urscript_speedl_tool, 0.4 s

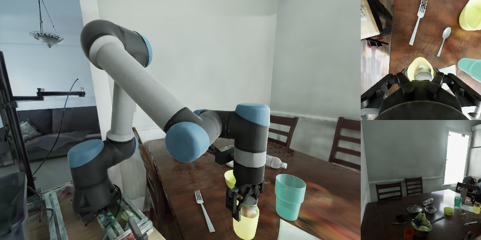R 170 348 355, -1 100 1, 85 1 52, 66. Camera 475, -1 21 98, 100 4 0

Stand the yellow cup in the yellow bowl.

speedl(in_tool([0.002, 0.005, -0.002, 0.00, 0.00, 0.00]), a=5)
rq_move(175)
